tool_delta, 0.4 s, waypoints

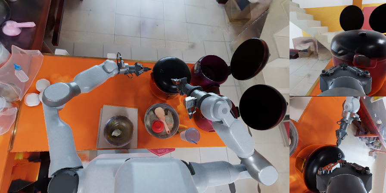R 257 712 313, -28 70 65, -29 -71 64, 0. L 177 911 469, 95 25 21, 22 0 -98, 0. Camera 1076, 14 95 28, 99 -15 0

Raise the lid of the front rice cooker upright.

R500500500500500500500 L500505506500500500500
